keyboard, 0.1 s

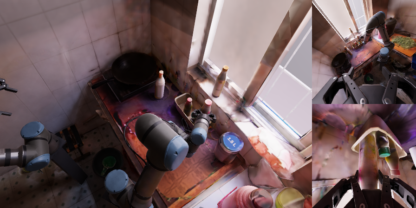R 300 1119 717, 29 51 81, -94 1 34, 60. L -528 657 458, 71 68 17, -1 25 -97, 88. Camera 1291, 0 82 57, 100 0 0

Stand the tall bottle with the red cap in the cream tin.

R> f6 w1 x39
